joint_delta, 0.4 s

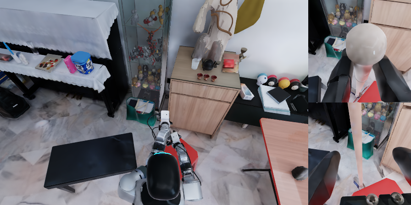R joints -22 -8 4 13 2 18 16, 396 -85 802, 87 35 -35, 39 -92 6, 69. L joints -77 -31 30 37 23 42 25, 459 -43 956, 91 -3 -42, -2 -100 4, 20. Camera -123 20 1797, 64 0 -77, 0 -100 0

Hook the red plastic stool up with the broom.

R476503499506503494506500 L502496498496500502503480
